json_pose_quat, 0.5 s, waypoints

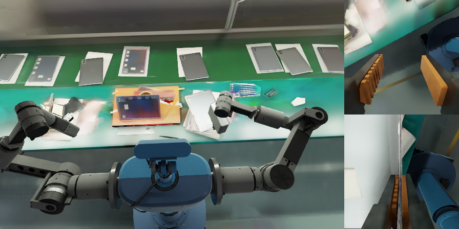R 330 -267 135, -1 0 -100, -97 -26 1, 3. L 250 409 334, 22 -1 -98, -45 -89 -9, 36. Camera -167 -20 1159, 50 -2 -87, -4 -100 -1
{"right": {"position": [0.330, -0.267, 0.135], "rotation": [0.005, 0.794, -0.608, -0.004], "gripper": 0.003}, "left": {"position": [0.250, 0.409, 0.334], "rotation": [0.020, -0.966, 0.234, -0.110], "gripper": 0.036}}

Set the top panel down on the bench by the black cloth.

{"right": {"position": [0.289, -0.259, 0.200], "rotation": [0.003, 0.925, -0.380, -0.003], "gripper": 0.000}, "left": {"position": [0.279, 0.305, 0.309], "rotation": [0.008, -0.994, 0.101, -0.048], "gripper": 0.025}}
